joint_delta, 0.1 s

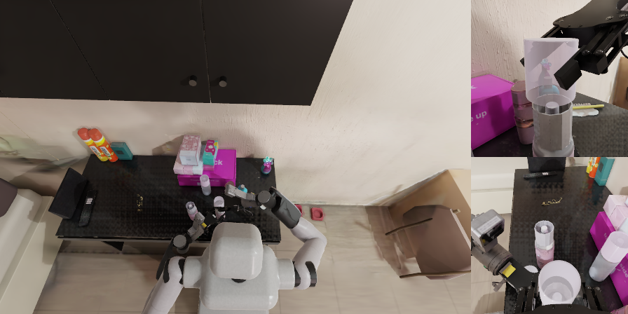R joints 36 32 -40 -122 37 57 34, 329 97 219, 12 86 -50, 99 -14 0, 50. L joints 41 25 1 -127 -13 3 -29, 329 96 90, 71 -67 -21, -69 -73 0, 48. Camera -100 29 1291, 55 -1 -84, 2 -100 2

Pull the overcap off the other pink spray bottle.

R488518514480508500502459 L500500500500500500500522
